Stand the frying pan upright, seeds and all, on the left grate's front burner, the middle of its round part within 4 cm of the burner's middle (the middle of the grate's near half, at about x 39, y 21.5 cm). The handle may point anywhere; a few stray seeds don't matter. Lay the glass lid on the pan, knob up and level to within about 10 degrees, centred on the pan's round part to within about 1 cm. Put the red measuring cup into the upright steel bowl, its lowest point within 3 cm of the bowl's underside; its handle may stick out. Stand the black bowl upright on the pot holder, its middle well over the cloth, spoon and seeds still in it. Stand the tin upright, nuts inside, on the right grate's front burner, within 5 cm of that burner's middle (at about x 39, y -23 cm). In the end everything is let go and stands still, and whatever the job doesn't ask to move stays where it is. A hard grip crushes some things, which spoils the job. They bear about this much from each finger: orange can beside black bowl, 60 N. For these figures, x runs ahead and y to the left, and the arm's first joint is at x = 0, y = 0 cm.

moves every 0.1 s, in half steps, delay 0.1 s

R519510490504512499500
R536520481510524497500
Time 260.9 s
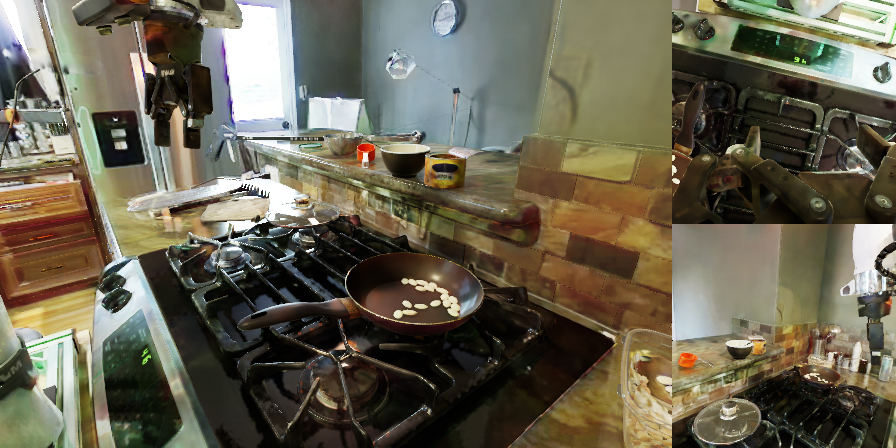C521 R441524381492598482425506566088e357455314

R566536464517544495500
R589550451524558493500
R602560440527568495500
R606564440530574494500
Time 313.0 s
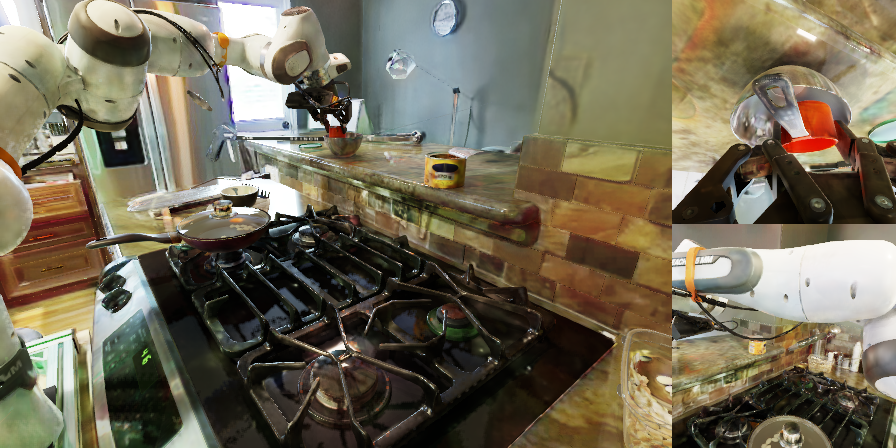C521 R497535533525583549411499546052e407494408

R521480495501510498490
R519484494501508498490
R514490496
R507496498
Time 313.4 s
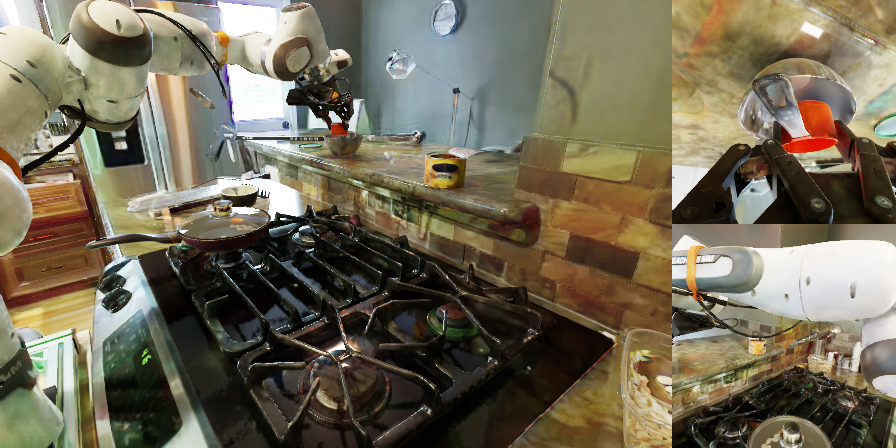C521 R499533532528583549413500549052e407495408

hold
hold
hold
hold
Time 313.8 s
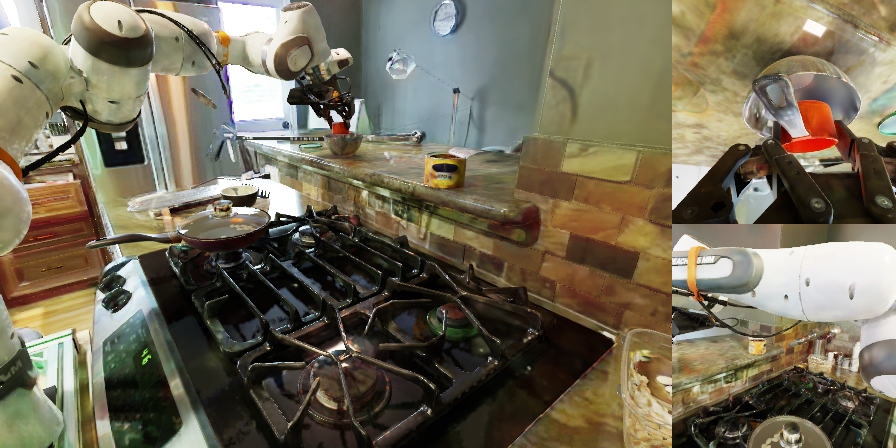C521 R500532532528583548414500550052e408495408

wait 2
R505514510
R512528519
R515544524
R517556525
R512552521
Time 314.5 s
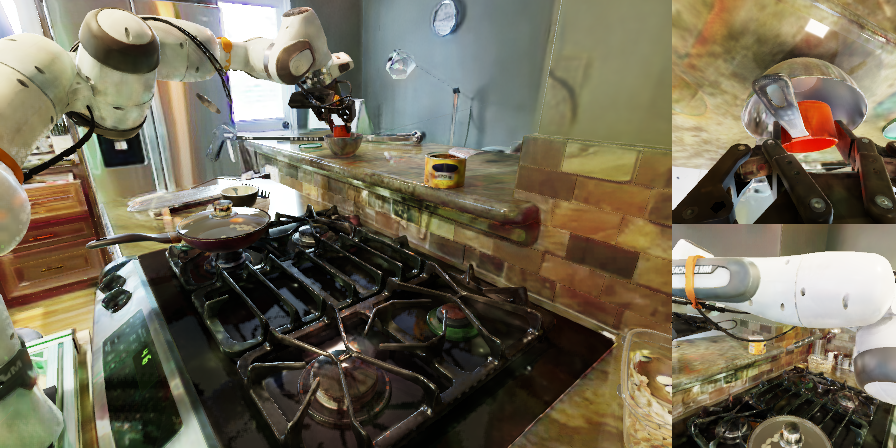C521 R501536533529583547414501551052e410498408

R507542517
R501526515
R499514515508498503490
R498502516508498503490
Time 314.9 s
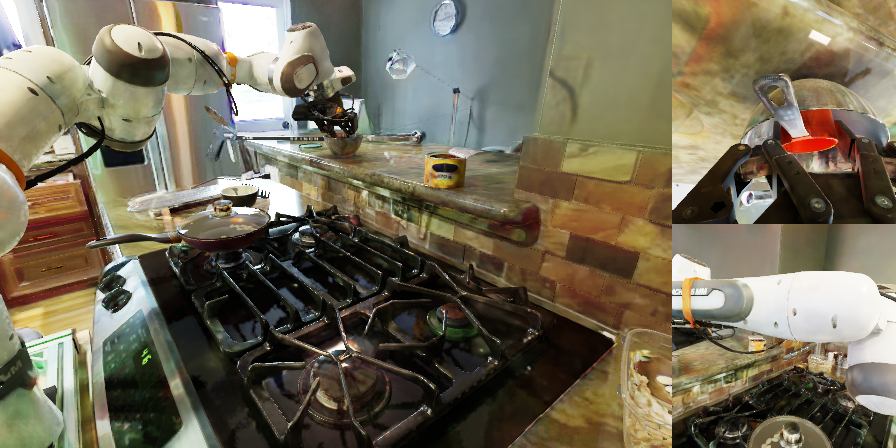C521 R503544534529585545414503551052e412503409

R499496515508498503490
R499496515508498503490
R500498513508498503490
R500498513508498503490
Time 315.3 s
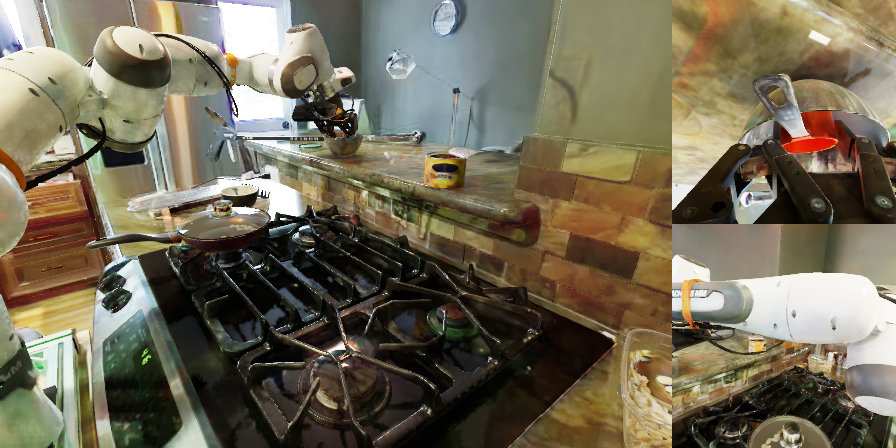C521 R502544534529584545414503550052e413503409

R500498513508498503490
R500498511508498503514
R501498509506498500512
R501498504504498499512
